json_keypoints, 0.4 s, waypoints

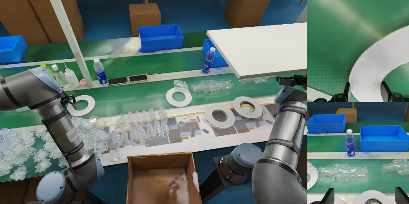R 260 -660 429, 84 0 -54, 0 -100 1, 88. L 553 504 18, -37 -34 -86, 67 -74 0, 48. Camera -221 47 960, 63 -10 -77, -16 -99 0
{"right": {"points": [158.7, -659.1, 494.1, 259.7, -605.8, 429.0, 259.6, -713.4, 429.5]}, "left": {"points": [597.6, 544.5, 121.3, 575.9, 478.7, 17.6, 530.0, 529.4, 17.5]}}

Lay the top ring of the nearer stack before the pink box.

{"left": {"points": [596.9, 543.8, 126.4, 561.7, 492.9, 22.6, 542.7, 513.8, 22.6]}}
